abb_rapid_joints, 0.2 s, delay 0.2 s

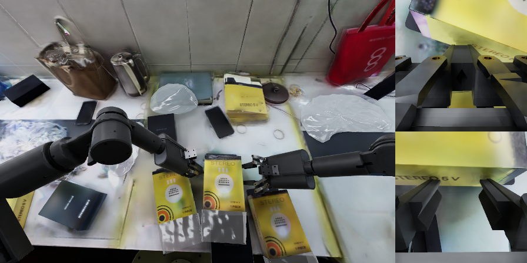R joints -56 43 52 -94 83 75 -64, 423 -249 87, 10 55 -83, 99 -2 11, 43. L joints -133 -109 151 -60 -45 72 13, 434 -83 88, -5 -50 -87, -95 -24 19, 0. Camera 288 -99 635, 49 4 -87, 4 -100 -3
T_ROB_R: MoveAbsJ [-55.6,43.0,51.9,-94.0,82.8,74.7,-63.9], vmax, fine, tool0;
T_ROB_R: g_MoveTo 42.9;
T_ROB_L: MoveAbsJ [-133.0,-109.1,150.9,-60.4,-45.5,72.3,12.6], vmax, fine, tool0;
T_ROB_L: g_MoveTo 0.0;

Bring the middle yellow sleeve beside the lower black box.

T_ROB_R: MoveAbsJ [-56.4,42.7,51.4,-92.4,81.3,74.2,-65.2], vmax, fine, tool0;
T_ROB_R: g_MoveTo 44.8;
T_ROB_L: MoveAbsJ [-129.6,-109.5,154.3,-61.4,-40.0,67.3,11.2], vmax, fine, tool0;
